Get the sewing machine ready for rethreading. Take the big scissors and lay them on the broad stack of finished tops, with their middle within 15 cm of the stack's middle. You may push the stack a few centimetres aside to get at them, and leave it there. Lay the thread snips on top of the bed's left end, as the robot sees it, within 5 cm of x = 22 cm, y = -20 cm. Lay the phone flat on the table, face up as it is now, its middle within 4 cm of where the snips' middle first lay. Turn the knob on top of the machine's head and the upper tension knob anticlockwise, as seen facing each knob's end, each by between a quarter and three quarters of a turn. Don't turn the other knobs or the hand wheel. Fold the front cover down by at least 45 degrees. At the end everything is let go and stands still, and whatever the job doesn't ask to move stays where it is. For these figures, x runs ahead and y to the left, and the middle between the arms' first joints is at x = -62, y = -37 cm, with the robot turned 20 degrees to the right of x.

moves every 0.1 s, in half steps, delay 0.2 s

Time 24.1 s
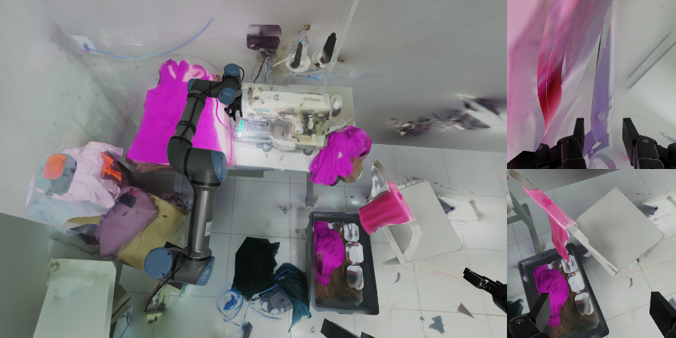C569 R675733250518588543591501459088 L477830455503598479588507548036

L500506498
hold
L500504500
L500504500
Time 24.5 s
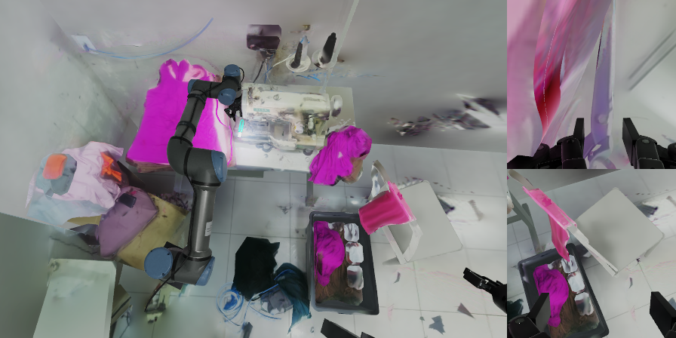C569 R675733250518588543591501459088 L477831455503598479588507548036

L500504500
L498504500
L498506500
L498506500
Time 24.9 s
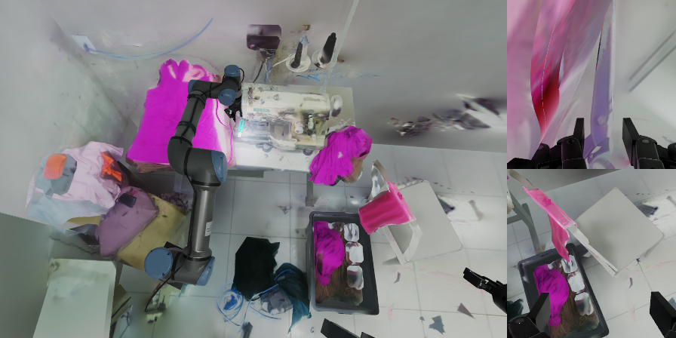C569 R675733250518588543591501459088 L477831455503598479588507548036

hold
L500500500
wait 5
L500498500
L500498500502500500463
L500498500502500500463
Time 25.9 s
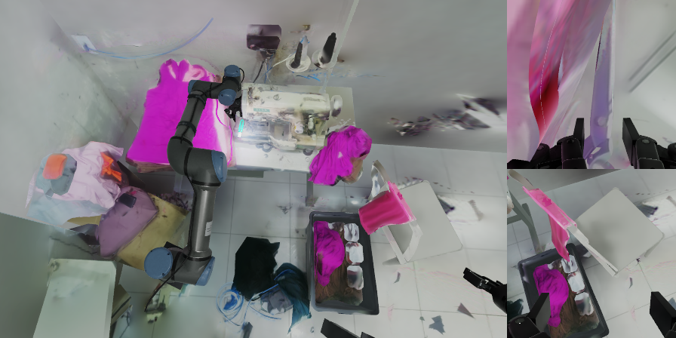C569 R675733250518588543591501459088 L477832455503598479588507548036

L500498500502500500465
L498498500500500500480
L498498500500500500480
L498498500500500500480
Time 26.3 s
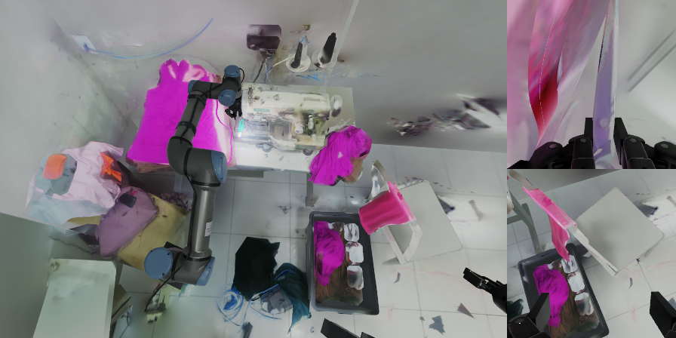C569 R675733250518588543591501459088 L477832455503598480588507548020

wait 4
L503484504510508500490
L506470509521516502490
L509468517524518500490
L513476526520514496490
L510486531515512493490
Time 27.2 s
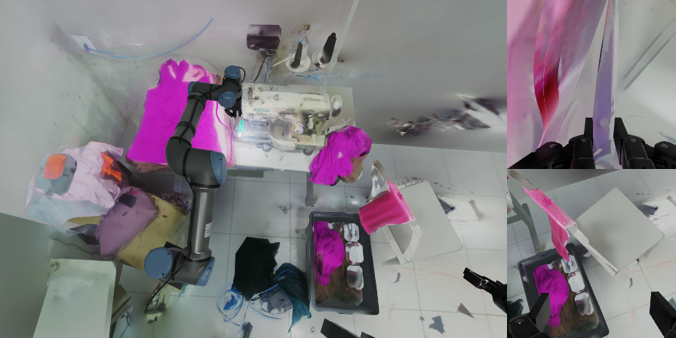C569 R675733250518588543591501459088 L477829456502599487590504543020

L506488523511510494490
L504490524509510496490
L507490527507510497490
L509490535509510496490
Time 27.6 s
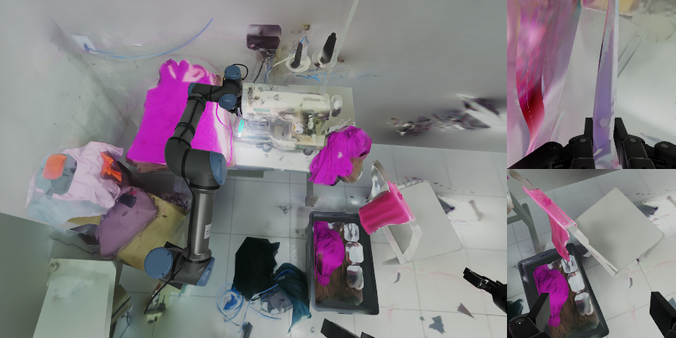C569 R675733250518588543591501459088 L479827461504600496593497536020

L508496533507510497490
L506498531508510499490
L506496533508512499490
L505500526506510499490
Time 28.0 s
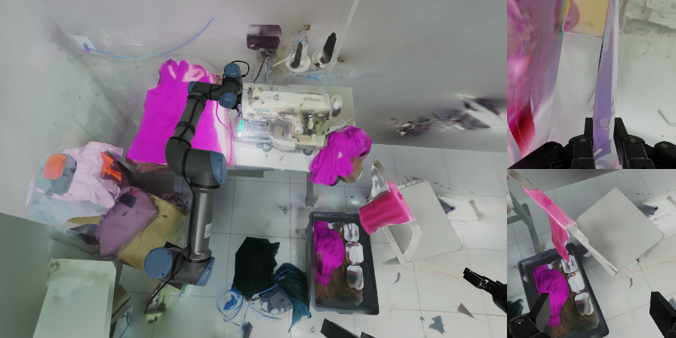C569 R675733250518588543591501459088 L480824466506600501595494530020

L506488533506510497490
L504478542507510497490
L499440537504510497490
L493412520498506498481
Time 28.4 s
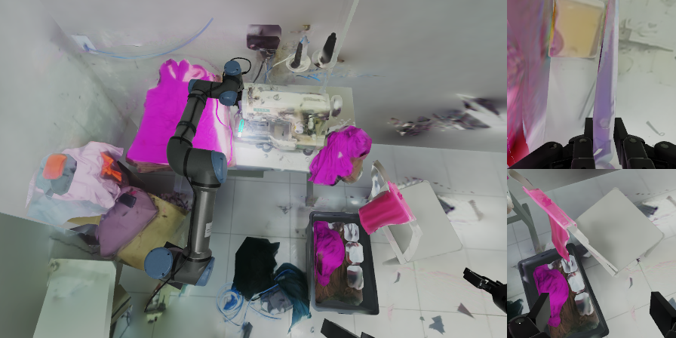C569 R675733250518588543591501459088 L481822472507600505597492523019

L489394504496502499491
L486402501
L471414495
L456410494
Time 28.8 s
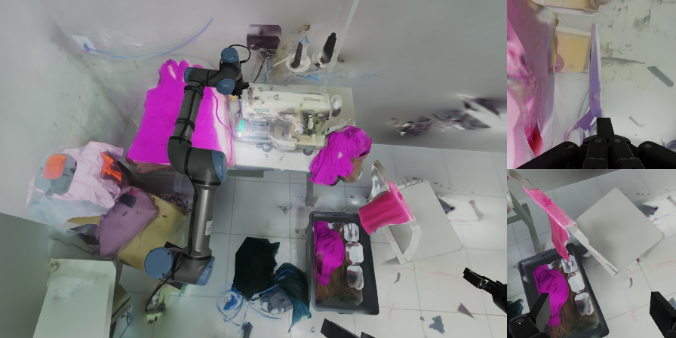C569 R675733250518588543591501459088 L480807476509600504598491520000

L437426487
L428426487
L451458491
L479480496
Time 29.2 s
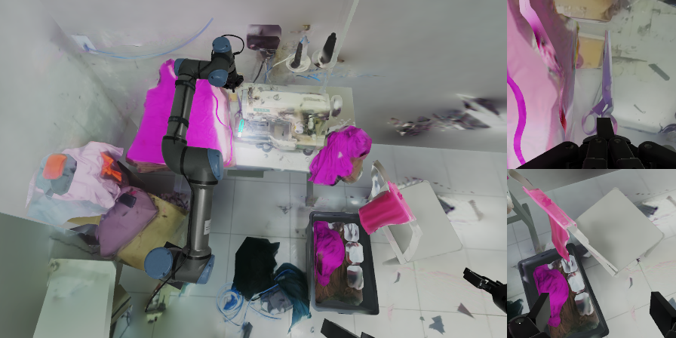C569 R675733250518588543591501459088 L471793474509600505598491520000

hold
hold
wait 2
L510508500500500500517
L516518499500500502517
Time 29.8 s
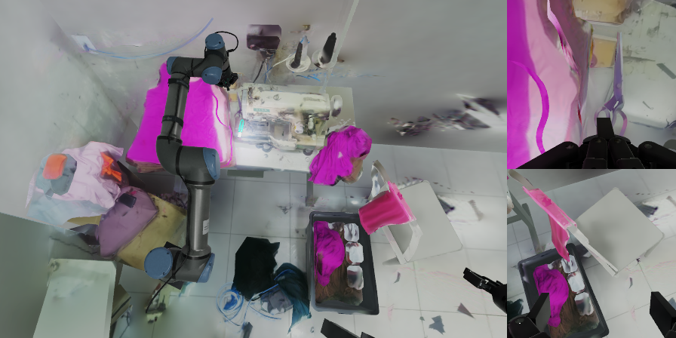C569 R675733250518588543591501459088 L467789473509600505598490520000

L522526500500500502515
L520534498
L520532500
L520536500498498502500
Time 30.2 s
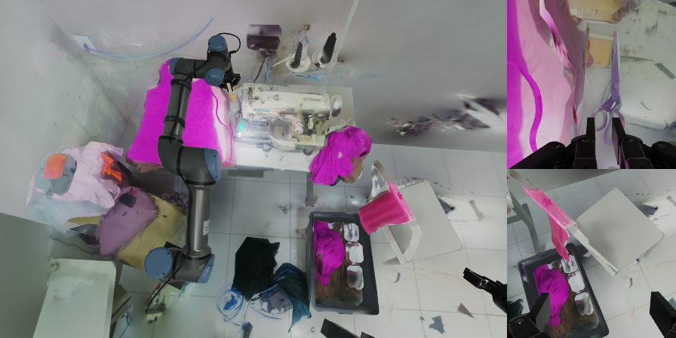C569 R675733250518588543591501459088 L469791473508600505598491520017

L520534500
L514524499
L512522500500500500517
L514526499500500502517
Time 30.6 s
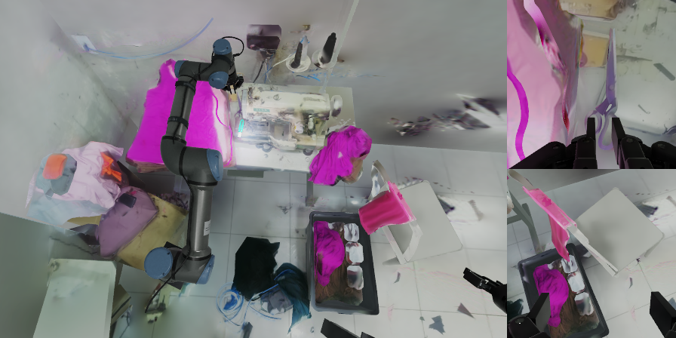C569 R675733250518588543591501459088 L473796474507600505597492521017

L520534500498500502516
L520534500
L518536501498498500500
L518534499
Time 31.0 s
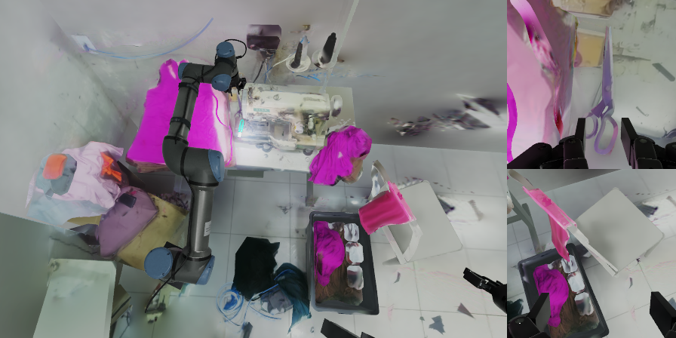C569 R675733250518588543591501459088 L475800474506600505597493521034

L520536498500498502500
L516536499
L510540500
L506540501
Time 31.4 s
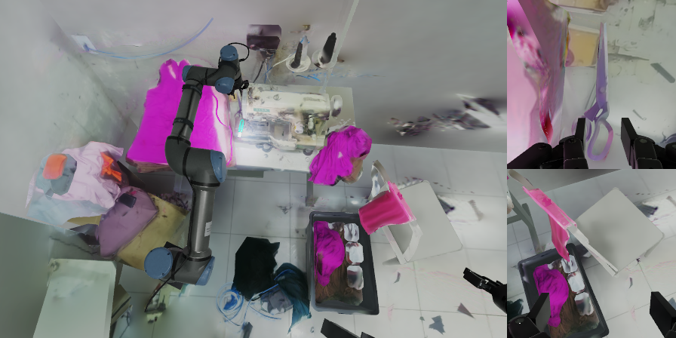C569 R675733250518588543591501459088 L479804474506600505597493522034

L508540501
L508540501
L508540499
L506538499
